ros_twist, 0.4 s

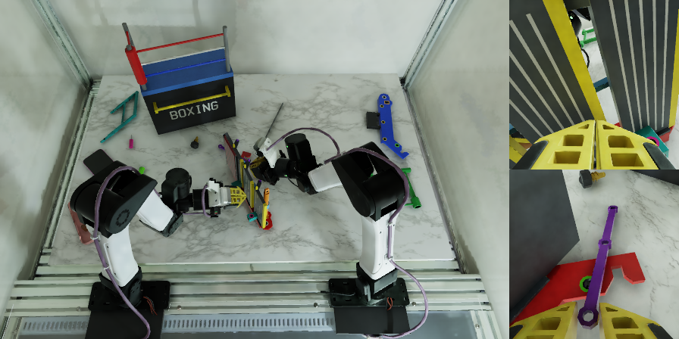R 370 -16 34, 38 79 -49, 88 -47 -8, 13. L 238 18 91, 13 -98 -15, -96 -9 -28, 0. Camera -170 -5 946, 50 -1 -87, -1 -100 1

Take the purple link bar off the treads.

right_twist: {linear: {x: -0.009, y: -0.010, z: 0.010}, angular: {x: 0.04, y: -0.05, z: 0.01}}
right_gripper: {position: 0.000}
left_twist: {linear: {x: 0.000, y: 0.000, z: 0.000}, angular: {x: 0.00, y: 0.00, z: 0.00}}
left_gripper: {position: 0.000}
